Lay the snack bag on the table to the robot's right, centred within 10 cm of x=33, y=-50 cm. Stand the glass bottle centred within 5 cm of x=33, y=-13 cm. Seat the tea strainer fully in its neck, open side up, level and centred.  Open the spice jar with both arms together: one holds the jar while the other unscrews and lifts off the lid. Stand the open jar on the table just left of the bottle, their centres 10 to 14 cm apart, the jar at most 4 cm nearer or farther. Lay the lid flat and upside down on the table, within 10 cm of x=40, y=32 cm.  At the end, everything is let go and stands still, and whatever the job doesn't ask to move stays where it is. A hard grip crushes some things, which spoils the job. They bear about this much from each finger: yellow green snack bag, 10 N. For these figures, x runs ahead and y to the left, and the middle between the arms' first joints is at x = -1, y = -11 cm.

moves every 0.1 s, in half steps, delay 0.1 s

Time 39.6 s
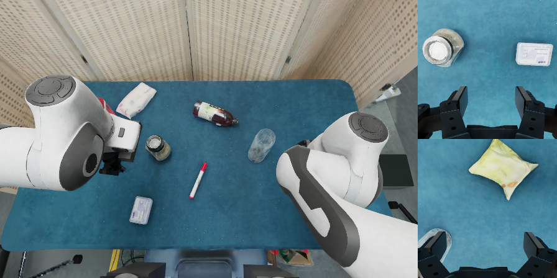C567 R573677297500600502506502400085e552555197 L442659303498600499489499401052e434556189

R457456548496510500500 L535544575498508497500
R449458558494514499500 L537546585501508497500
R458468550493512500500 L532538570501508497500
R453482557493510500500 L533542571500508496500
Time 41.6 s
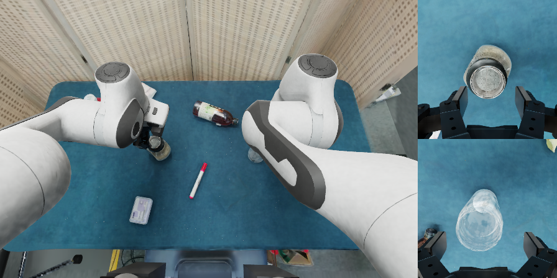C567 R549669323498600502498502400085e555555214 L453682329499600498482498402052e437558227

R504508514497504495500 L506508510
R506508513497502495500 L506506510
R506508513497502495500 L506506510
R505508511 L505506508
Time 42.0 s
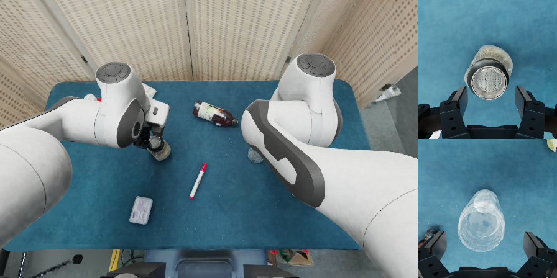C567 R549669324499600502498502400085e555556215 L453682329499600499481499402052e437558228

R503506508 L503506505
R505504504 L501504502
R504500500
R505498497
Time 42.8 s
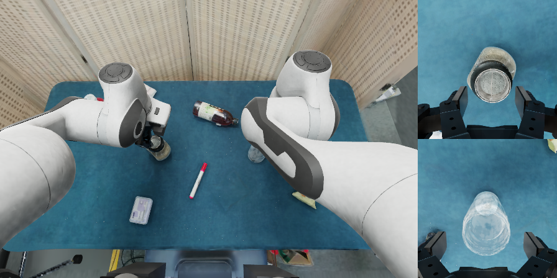C567 R549670325500600500497500400085e556556217 L453683330499600499480499402052e438558229

R501498497
R501498497
R501498497
R502498496
R502498496
R502498496
R501498497
R502498496
R501500497
R501502497
R501502497
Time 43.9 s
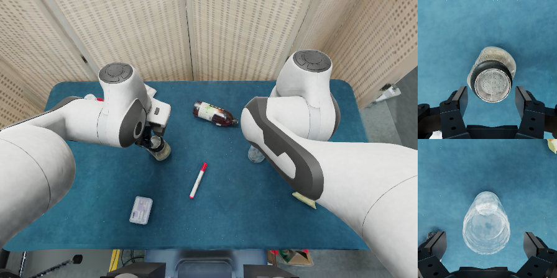C567 R549670325500600500497500400085e556556217 L453683330499600499480499402052e438558229

R501502497
hold
hold
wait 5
R500514500 L496510498500500500484
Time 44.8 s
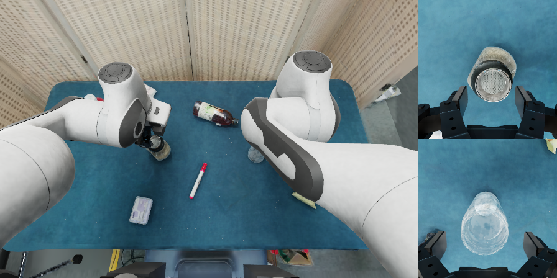C567 R550670325500600500497500400085e556556217 L453682330499600499480499402052e438558229

R498524501 L492518498500500500484
R499524503 L492518498500500500487
R500528507 L494522501
R497530511 L496524505
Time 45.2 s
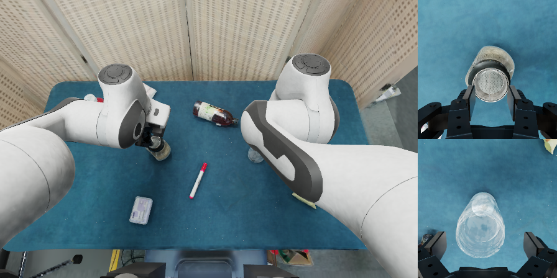C567 R550671323500600499497499400085e556556217 L453683329499600499480499402036e437558229

R497532514 L497526507
R497528514 L497526507
R496530517 L498528508
R496530517 L498528508
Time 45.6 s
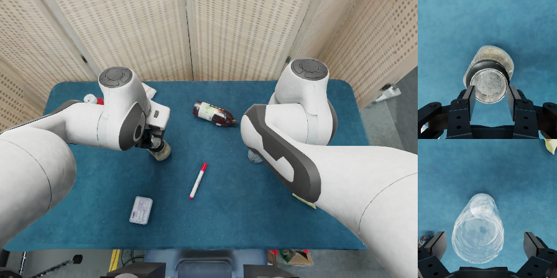C567 R550674323500600499497499400085e556556218 L453685329499600499480499402036e437559229

R496532517 L498530508
R496528517 L498526508
R495522515 L498522508
R496516517 L499518510
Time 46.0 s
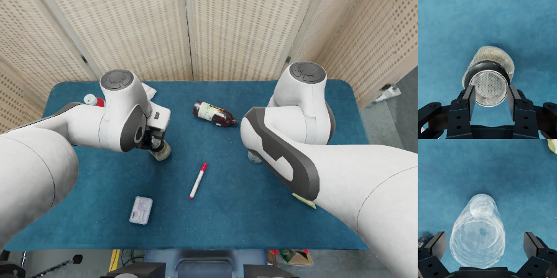C567 R550676323500600499498499400085e557556219 L453687329499600499480499402036e438559230

R496514517 L499514510
R496512517 L498512508
R496512517503502501460 L497508507500500500464
R496512512500502500460 L499504506500500500464
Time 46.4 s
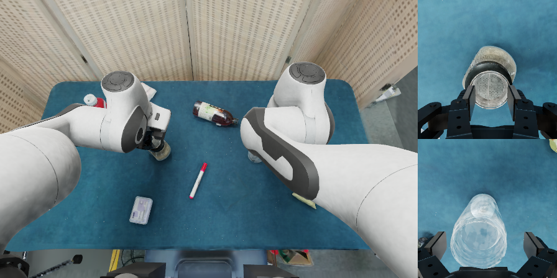C567 R550677324500600500498500400081e557557220 L452689329499600499480499402033e438559232

R496510509500502500460 L500500504500500500467
R495504508500502500460 L500498504500502500477
R497500507500502500460 L500496504500502500486
R497502499498502501460 L500496504
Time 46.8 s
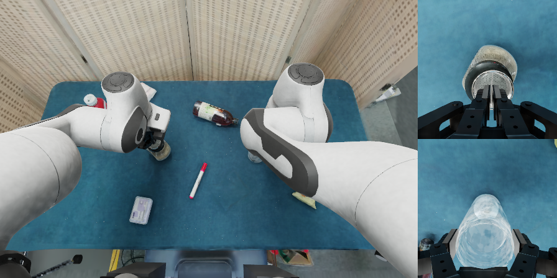C567 R550678325500600501497501400058e557557221 L452689329499600500480499402003e438560232

R497500499498500501460
R497500499498500501460
hold
hold
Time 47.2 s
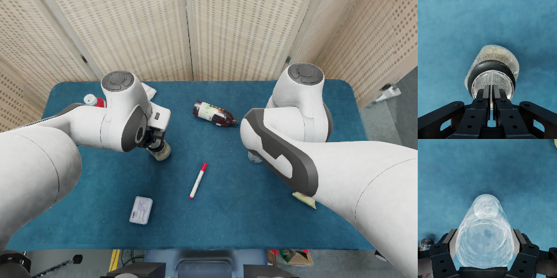C567 R550678325500600500497501400058e557557221 L452689330499600500480500402003e438560232

hold
hold
hold
hold
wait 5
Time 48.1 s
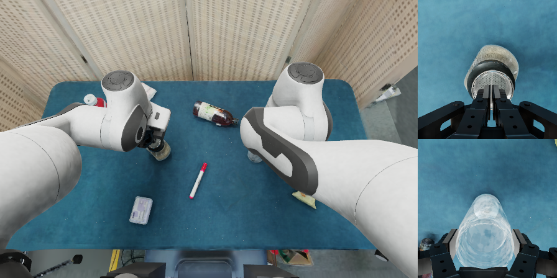C567 R550678325500600500497500400058e557557222 L452689330499600499480499402003e438560232

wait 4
R498474497
R498448497
R479434482
R463422471
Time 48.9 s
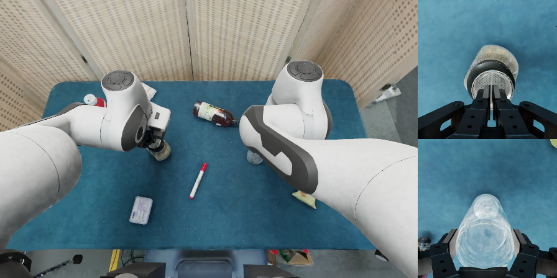C567 R549677324499600497497497400058e557557221 L452689330499600499480499402003e438560232

R465428470508498497490
R456440457508498497490
R451458444508500495490
R443472432507502496490
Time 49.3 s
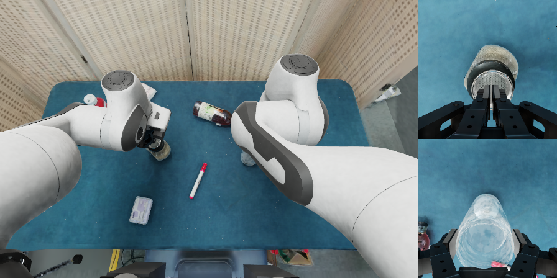C567 R540670320498600497498497400058e554556215 L452689330499600499480499402003e438560232

R456478440507502496490
R455478439508502495490
R455476439508502495490
R447476434508504495490
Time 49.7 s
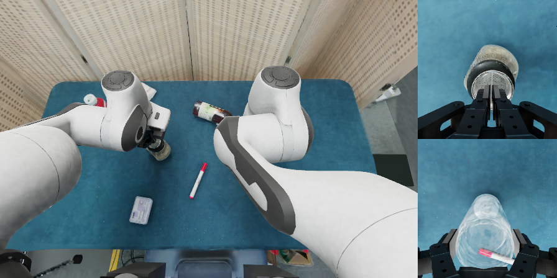C567 R530670311498600496498496400058e551555208 L452689330499600499480499402003e438560232

R459476446510502496490
R458476444510502496490
R457476442510502496490
R451478436508504495490
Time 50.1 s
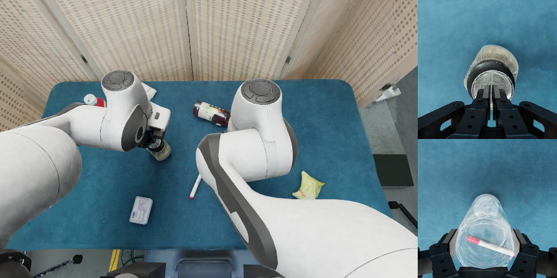C567 R522670304498600496499496400058e549555202 L452689330499600499480499402003e438560232

R463480448510504494490
R460480447511504495490
R459480446510504496490
R451482441510504496490
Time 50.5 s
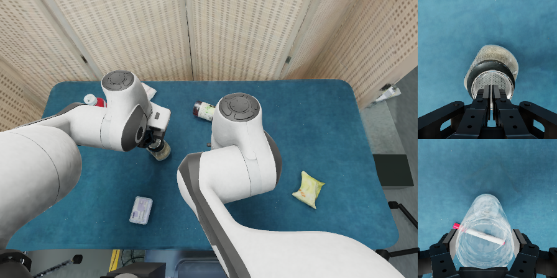C567 R511669294498600496498496400058e548555195 L452689330499600499480499402003e438560232

R467482455510502496490
R469490458510502496490
R477496463510504496490
R485498472510504496490
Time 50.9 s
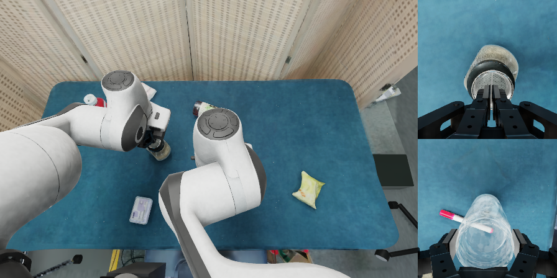C567 R503670287499600496499496400058e547556191 L452689330499600499480499402003e438560232

R494510483510504496490
R503516493511504498490
R508520502512504497490
R508516509513502499490
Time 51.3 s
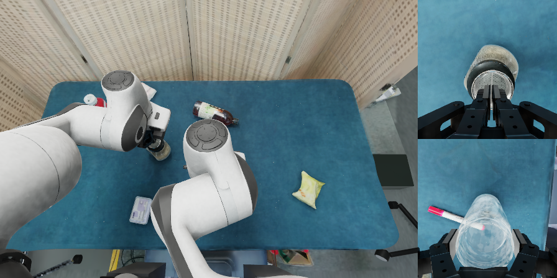C567 R501672283500600495498495400058e547556190 L452689330499600499480499402003e438560232

R507516512512502500490
R507516515512502500490
R506516517512502500490
R504516518512502500490
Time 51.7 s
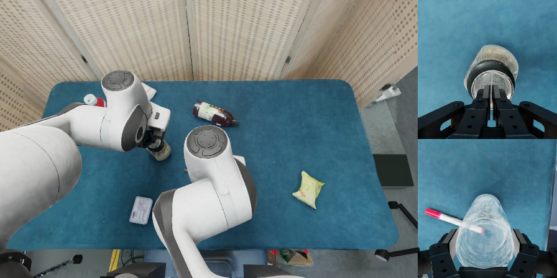C567 R501675282500600495498495400058e547556190 L452689330499600499480499402003e438560232

R504514518512502500490
R507512519512502500490
R507510519512502500490
R509506518512502500490
